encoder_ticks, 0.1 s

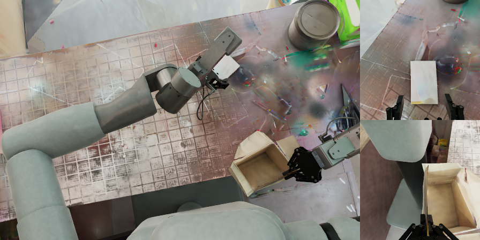R joints 54 111 -84 -125 43 -19 74, 119 -242 115, -29 73 -61, 96 26 -14, 2. L joints -70 16 86 -96 -99 50 36, 425 -125 59, 32 -48 -82, -83 -56 0, 70. Camera 151 19 961, 17 -3 -98, -17 -99 0
2658,3316,1087,624,2538,1834,2892,2,1253,2228,3028,960,924,2616,2460,70

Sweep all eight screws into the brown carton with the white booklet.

2616,3323,1106,628,2546,1817,2889,0,1231,2221,3050,967,910,2601,2455,70
